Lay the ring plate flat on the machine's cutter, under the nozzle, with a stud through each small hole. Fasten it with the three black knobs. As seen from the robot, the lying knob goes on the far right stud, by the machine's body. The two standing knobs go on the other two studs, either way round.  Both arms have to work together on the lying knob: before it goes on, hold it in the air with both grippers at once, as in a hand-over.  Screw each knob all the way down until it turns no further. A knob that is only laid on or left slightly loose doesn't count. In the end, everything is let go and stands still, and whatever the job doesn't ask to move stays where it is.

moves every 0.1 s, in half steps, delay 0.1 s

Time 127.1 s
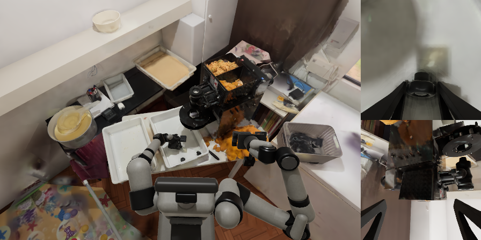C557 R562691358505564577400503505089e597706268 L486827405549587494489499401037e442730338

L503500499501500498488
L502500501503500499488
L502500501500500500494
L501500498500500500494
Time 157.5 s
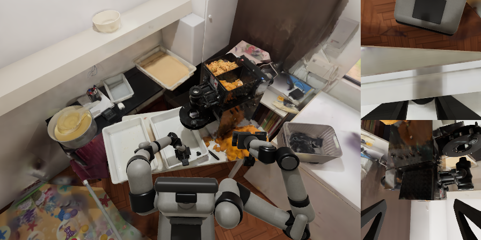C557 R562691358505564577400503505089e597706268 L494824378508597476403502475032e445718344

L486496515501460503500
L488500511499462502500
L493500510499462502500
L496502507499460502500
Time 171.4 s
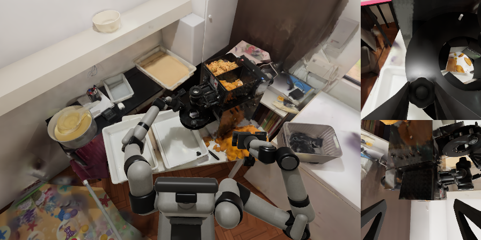C557 R562691358505564577400503505089e597706268 L495756446567569526539497408030e435705349

L502508497502516497518
L504506498502504501519
L503502499501484498513
L498490506505468496500
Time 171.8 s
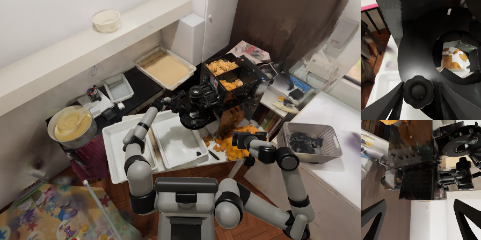C557 R562691358505564577400503505089e597706268 L496759445569568525536497407047e435706349

L499488504505464496500
L493496503502462497500
L493496503502462494500
L497492505504462493500
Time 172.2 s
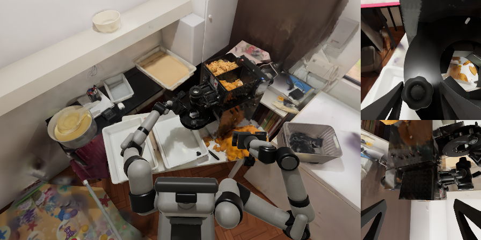C557 R562691358505564577400503505089e597706268 L496758445562565544559497419047e432713345

L497492505503462495500
L499492502503464495500
L504490501504464493500
L503488502504464493500
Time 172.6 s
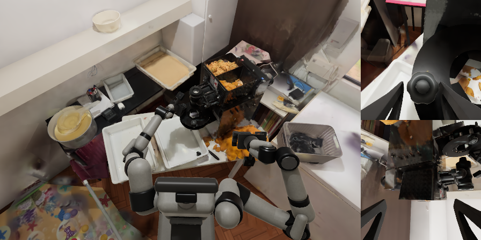C557 R562691358505564577400503505089e597706268 L494758446549562561579498439047e434722341

L504492501502464494500
L504490501502464494500
L506488502503480495483
L506488502502494497483e524520492
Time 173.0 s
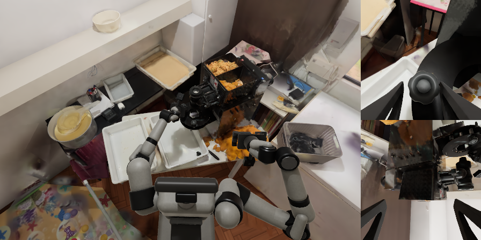C557 R562691358505564577400503505089e597706268 L495759446536561571591495458039e441730338

L499488504501498498485e516514494
L501490503501498498492
L501488503503516499492
L501490503504532501493
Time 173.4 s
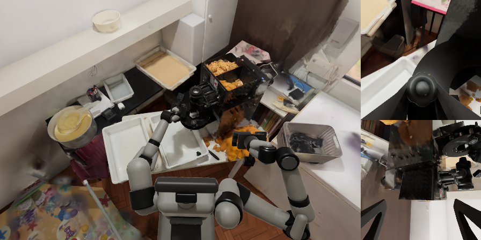C557 R562691358505564577400503505089e597706268 L495759446539560570589494456031e441730338

L498490503504540501490
L496490502503538502490
L498490503503538502490
L498490503504538501490
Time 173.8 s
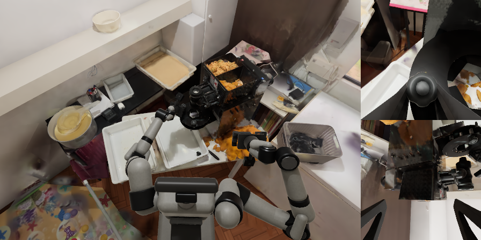C557 R562691358505564577400503505089e597706268 L495759445557559557573494432031e434724340

L498490503504538501490
L499490504506538502490
L499488504506538502490
L501490503504536501490
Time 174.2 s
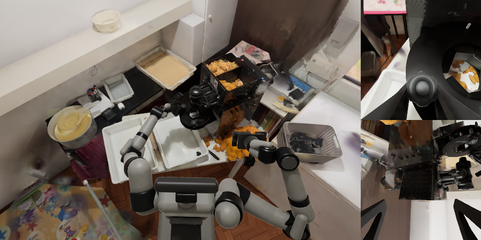C557 R562691358505564577400503505089e597706268 L495759445571557540552496415031e431716343

L502488504503536502490
L502488504503538502490
L504488505504522501490
L508488503503508499490
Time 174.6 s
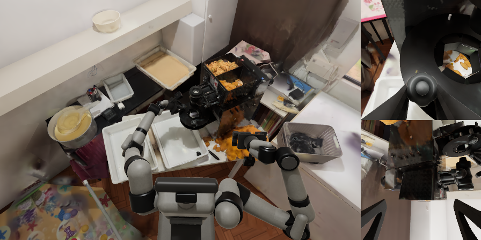C557 R562691358505564577400503505089e597706268 L495759445578558524531497405031e434711347

L505488503
L507488504
L508488503
L508490503
L506492502
L506492502
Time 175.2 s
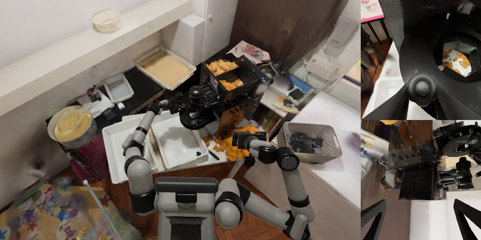C557 R562691358505564577400503505089e597706268 L495759445578558524531497405031e434711347

L506492502
L506494502
L504494501
L504494501
L506494502
L503494502
L504494501
L504494501
L503494502
L503494502
L504492501501500498518
L504492501501500498518
L502494501500486500513
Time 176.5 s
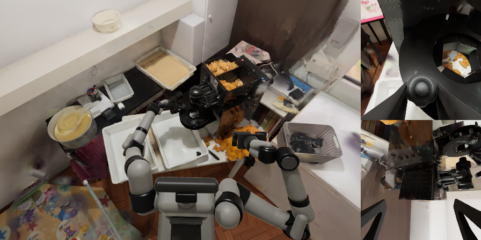C557 R562691358505564577400503505089e597706268 L497757445579557523530498405046e434711347

L491504503496470502500
L486510500496464502500
L483526493494462501500
L483526493492462502500
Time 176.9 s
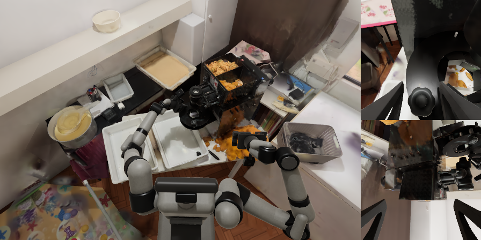C557 R562691358505564577400503505089e597706268 L497754447572556541551499414047e432715345

L487522494492464502500
L491514496494466501500
L491512496496464499500
L493516496496464499500
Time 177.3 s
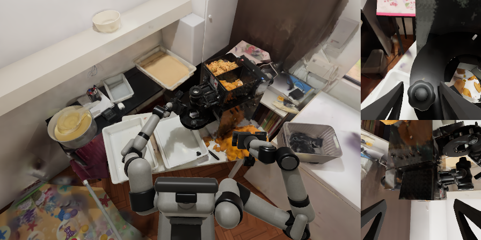C557 R562691358505564577400503505089e597706268 L496755447559558557571497429047e433721341

L494518494494466501500
L496518492493466500500
L494512494494464498500
L497512493496480499483
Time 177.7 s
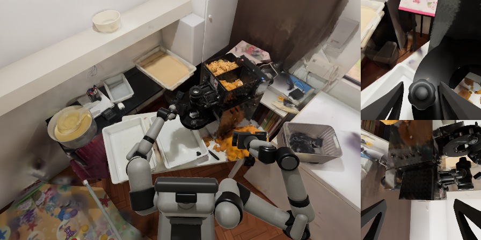C557 R562691358505564577400503505089e597706268 L495756447543558569586496450047e437727339

L500516493496494499483
L493516496497500501484
L493518493496500502491
L493516493496514502492
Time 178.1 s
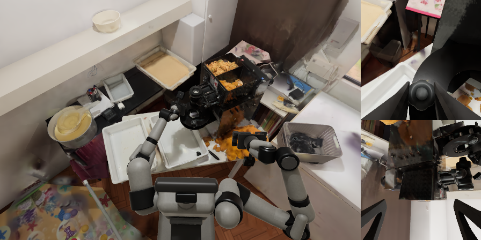C557 R562691358505564577400503505089e597706268 L496755447542558570587495452031e439728339

L494516494499528502493
L494518491499536502490e463474505
L493516493499534504490
L493516493499534504490
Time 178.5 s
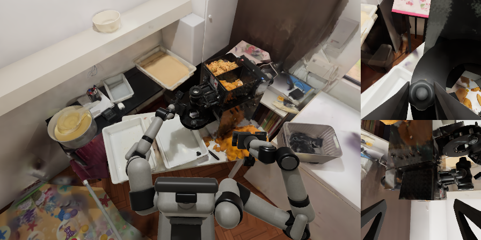C557 R562691358505564577400503505089e597706268 L496755447557557560575495434031e434724340

L493518493498534503490
L492516495498534503490
L492514495499534504504
L492514495501534503500
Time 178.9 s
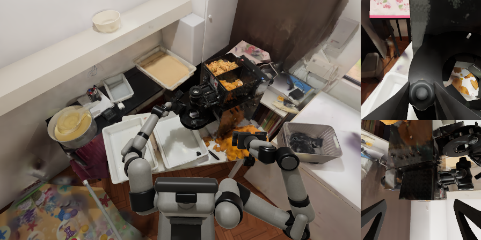C557 R562691358505564577400503505089e597706268 L497755446570556544555497417030e432717343

L492514495501532503490
L492516495499532504490
L492516495499532504504
L491514496498518503500
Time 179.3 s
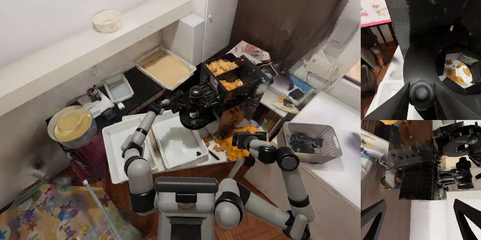C557 R562691358505564577400503505089e597706268 L497755446579556526533499405030e433712346

L491514499498504503490
L492514497
L491514499496498502504
L492514497
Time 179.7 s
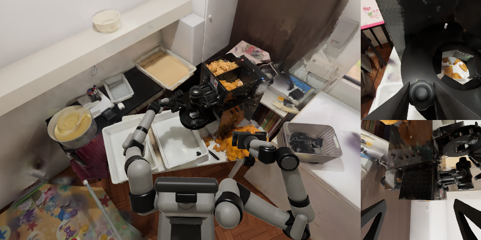C557 R562691358505564577400503505089e597706268 L497755446579556524530499405030e435711348

L491514499
L492514497499498502490
L492514497
L492512497499498502504
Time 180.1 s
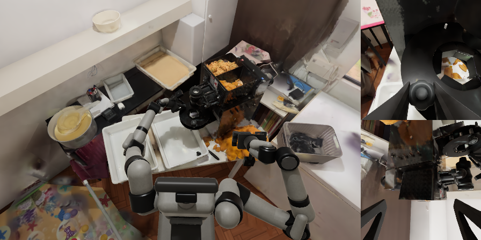C557 R562691358505564577400503505089e597706268 L497755446579556524530498405030e435711348

L495512497
L497512498
L497510498499500502490
L495512497
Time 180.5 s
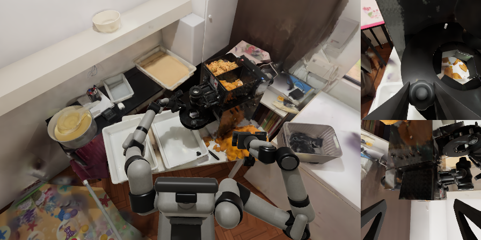C557 R562691358505564577400503505089e597706268 L497755446579556524530499405030e435711347

L494512498499500502504
L494512498
L492512497
L492512497
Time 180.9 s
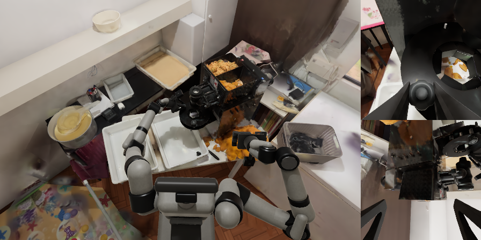C557 R562691358505564577400503505089e597706268 L497755446579556524529499404030e435711347

L492512497496498502490
L494510498497498501518
L494508498497498501519
L494508498497484501513
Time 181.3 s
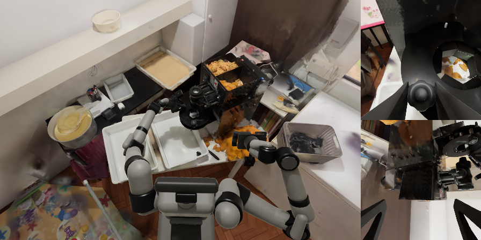C557 R562691358505564577400503505089e597706268 L496757445579557524530498405046e434712347

L498498503499472502500
L502490501498468499500
L499492502499466497500
L497494501499466497500
